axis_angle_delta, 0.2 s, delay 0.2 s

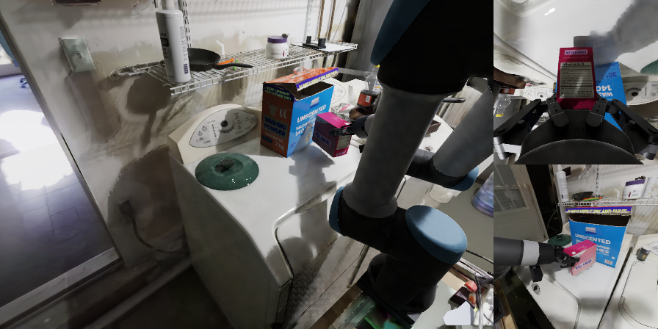R 406 -251 142, 82 -24 -52, 28 96 0, 60. Camera -19 522 557, 64 -50 -58, -61 -79 1

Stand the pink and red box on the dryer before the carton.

position: 0.0 0.1 -0.8; rotation: 0.34 -0.01 0.94 0.1; gripper: 2.0
